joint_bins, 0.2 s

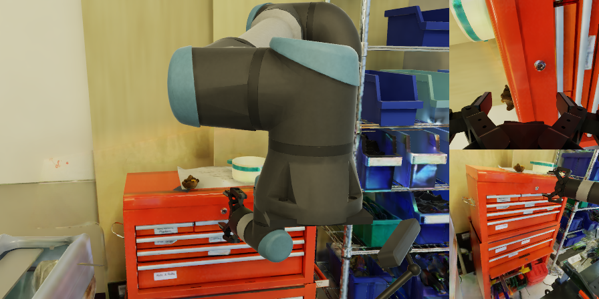R joints -206 -14 118 -101 45 -82, 574 69 293, 94 33 -3, -9 16 -98, 85. Camera -561 170 731, 97 -9 -23, -9 -100 0

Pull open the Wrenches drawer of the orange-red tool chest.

139 147 107 138 156 115 255
